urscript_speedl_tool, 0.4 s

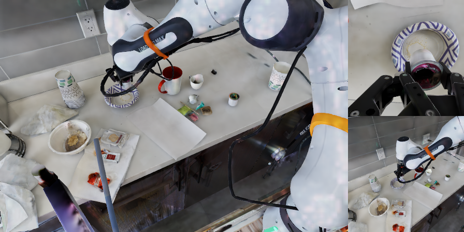R -199 613 686, -12 98 17, -84 -1 -54, 43. Camera 747, 0 78 63, 100 0 0

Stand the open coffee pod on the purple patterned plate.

speedl(in_tool([-0.051, 0.032, 0.036, 0.01, 0.00, 0.00]), a=5)
rq_move(246)
